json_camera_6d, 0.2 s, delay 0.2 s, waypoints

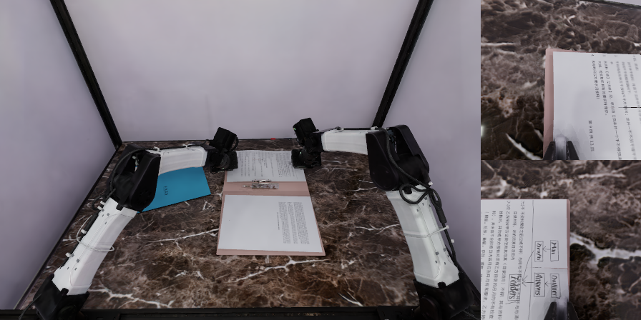R 241 18 972, 3 31 95, 100 0 -3, 8. L -47 16 984, 18 12 98, 98 -14 -16, 8. Camera 657, -2 -77 -64
{"right": {"position": [0.241, 0.018, 0.972], "rotation": [0.007, -0.952, 0.307, 1.000, -0.002, -0.029], "gripper": 0.008}, "left": {"position": [-0.047, 0.016, 0.984], "rotation": [-0.115, -0.984, 0.139, 0.978, -0.137, -0.159], "gripper": 0.008}}

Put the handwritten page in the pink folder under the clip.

{"right": {"position": [0.241, 0.025, 0.953], "rotation": [-0.001, -0.949, 0.317, 0.999, -0.011, -0.032], "gripper": 0.000}, "left": {"position": [-0.052, 0.023, 0.970], "rotation": [-0.104, -0.983, 0.153, 0.981, -0.127, -0.147], "gripper": 0.000}}
